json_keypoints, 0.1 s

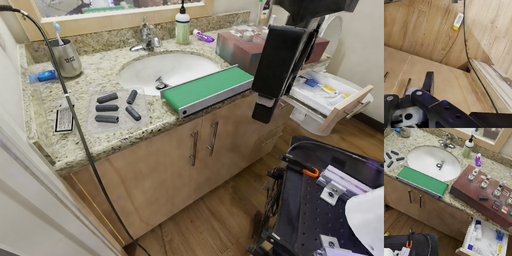R -73 303 200, -10 -5 -99, -98 17 9, 88. Camera -309 314 354, 65 30 -70, 45 -89 4
{"arm": {"points": [-61.0, 308.2, 319.5, -20.1, 293.7, 195.3, -125.8, 311.7, 205.1]}}

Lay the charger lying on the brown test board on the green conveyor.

{"arm": {"points": [-43.9, 298.7, 337.0, 1.0, 290.3, 213.6, -104.8, 308.5, 220.9]}}
